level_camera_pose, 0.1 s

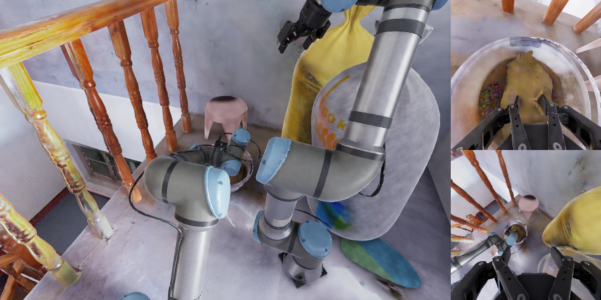R 213 275 787, -21 88 44, 92 2 40, 87. L -9 909 886, -26 91 33, 28 -26 92, 50. Camera 997, 0 67 75, 100 0 0
R553569447479588544592502540087 L498727471474591533528474592050

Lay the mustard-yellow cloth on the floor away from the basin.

L498727471475591534528473592049
